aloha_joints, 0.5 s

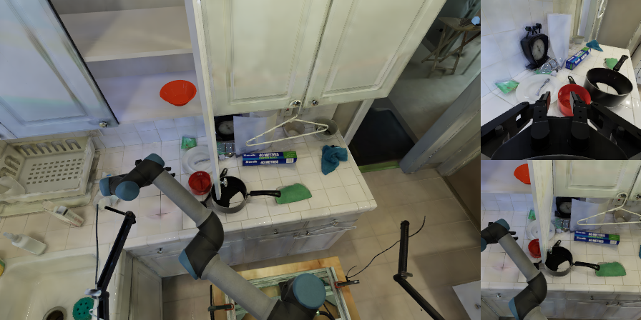R joints -135 3 -34 -28 -148 124, 602 500 197, 41 -79 -45, -88 -47 2, 35. Camera -95 265 1245, 56 -9 -82, -16 -99 0
[-2.352, 0.060, -0.589, -0.492, -2.582, 2.172, 0.41]

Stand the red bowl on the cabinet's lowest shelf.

[-2.381, 0.114, -0.529, -0.375, -2.532, 2.448, 0.41]
